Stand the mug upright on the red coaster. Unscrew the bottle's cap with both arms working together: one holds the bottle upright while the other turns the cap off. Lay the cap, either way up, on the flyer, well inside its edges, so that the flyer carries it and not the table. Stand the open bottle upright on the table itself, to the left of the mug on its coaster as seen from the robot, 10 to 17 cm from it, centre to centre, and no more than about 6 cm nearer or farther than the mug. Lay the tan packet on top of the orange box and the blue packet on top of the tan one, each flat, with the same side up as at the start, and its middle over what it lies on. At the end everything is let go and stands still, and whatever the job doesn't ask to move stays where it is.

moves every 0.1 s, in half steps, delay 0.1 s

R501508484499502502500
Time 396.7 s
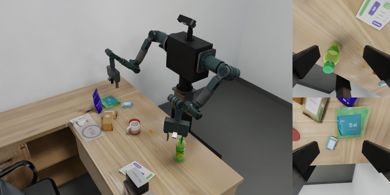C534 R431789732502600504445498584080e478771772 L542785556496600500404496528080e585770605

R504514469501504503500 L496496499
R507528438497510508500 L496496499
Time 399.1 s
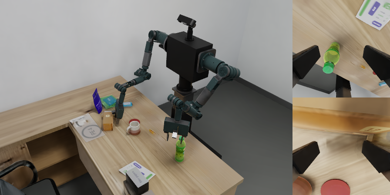C534 R437835668475597495482501598080e500771744 L542785556496600500404496528080e585770605

R503518514
R506504528502496501500
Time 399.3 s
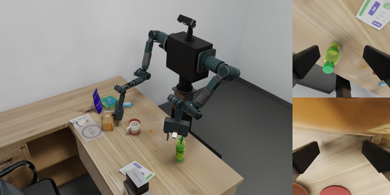C534 R436838668475597494482501598080e500772744 L542785556496600500404496528080e585770605

R511500538502484501500e491520554
R520500542502474501500e491524568
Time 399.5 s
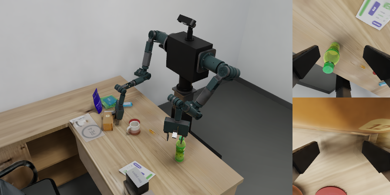C534 R437838671475597494479501598080e500773748 L542785556496600500404496528080e585770605

R516500549502472501500
R515502546502474501500
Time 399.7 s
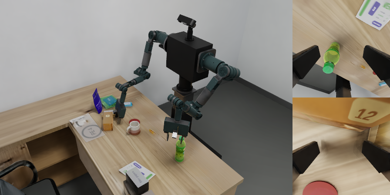C534 R439838675475596491469501595080e500776755 L542785556496600500404496528080e585770605

R509502544502476501500
R506500538500478500500
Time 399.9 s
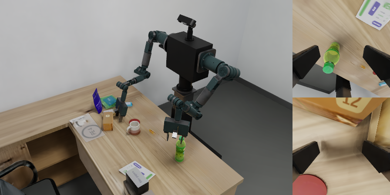C534 R441838680476596489460500592080e500778762 L542785556496600500404496528080e585770605

R501476520502488501500
R501454506
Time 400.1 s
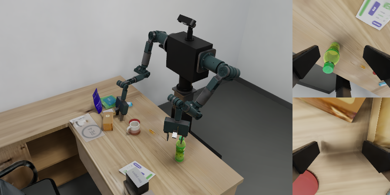C534 R441837684477597488454500589080e499778766 L542785556496600500404496528080e585770605

R481448518499496502500
R461448541499494502500
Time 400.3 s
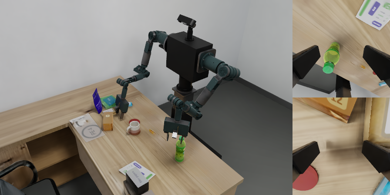C534 R442832684477597487452500588080e498778767 L542785556496600500404496528080e585770605

R432464567502494501500
R413476577500492500500
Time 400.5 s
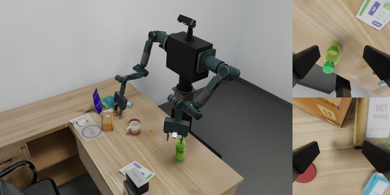C534 R437827689478596486450501587080e495778771 L542785556496600500404496528080e585770605

R419486550502494501500
R436496517
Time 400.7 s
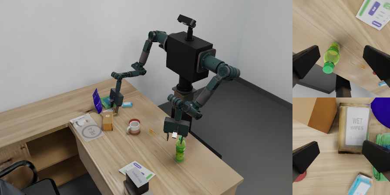C534 R428825697478596486448500585080e490777775 L542785556496600500404496528080e585770605

R469498499
R490498501
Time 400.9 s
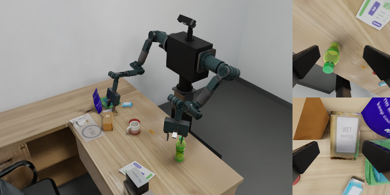C534 R423825697478597487447499585080e487775775 L542785556496600500404496528080e585770605

hold
hold
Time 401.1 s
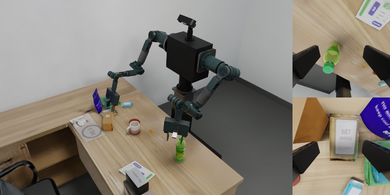C534 R422825697478597487447499585080e486775774 L542785556496600500404496528080e585770605

R487506501494502508500
R476512501488506518500
R480528506488508518500
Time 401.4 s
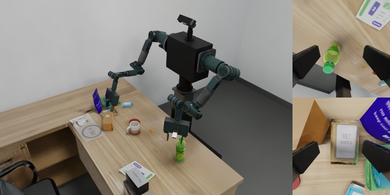C534 R420825696473595483448500585080e488776776 L542785556496600500404496528080e585770605

R487538506489506517500
R495540504494504508500
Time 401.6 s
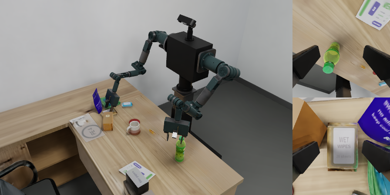C534 R417829696466592479450501587080e491778779 L542785556496600500404496528080e585770605

R502538504
R502530501
